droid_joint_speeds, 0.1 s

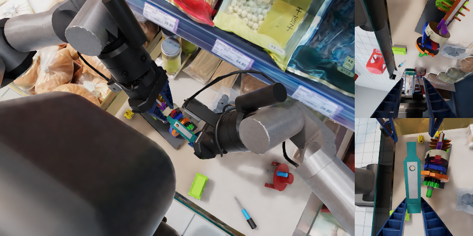R joints -71 -65 70 -113 -102 59 -121, 292 -51 177, -16 47 -87, 99 4 -16, 24. L joints -50 51 -30 -121 89 86 -80, 301 38 243, -6 -50 -86, 97 17 -17, 36. Camera 112 -112 886, 28 18 -94, 54 -84 0

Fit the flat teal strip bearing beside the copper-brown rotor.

[0.00, 0.00, 0.00, 0.00, 0.00, 0.01, 0.00, 1.00, 0.02, -0.16, -0.15, 0.09, -0.13, -0.09, 0.06, 0.64]
